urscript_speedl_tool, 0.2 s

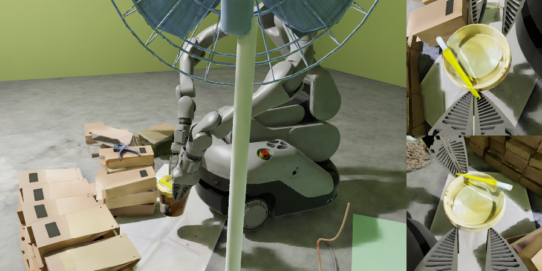R -106 728 1444, -10 86 -50, -98 0 19, 61. L -107 736 1286, -30 91 29, 94 22 26, 0. Camera 936, 0 34 94, 100 0 0

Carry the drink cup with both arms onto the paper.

speedl(in_tool([0.043, -0.017, 0.041, 0.00, 0.00, 0.00]), a=5) # right
rq_move(124) # right
speedl(in_tool([-0.057, -0.007, -0.009, 0.11, -0.01, 0.03]), a=5) # left
rq_move(255) # left
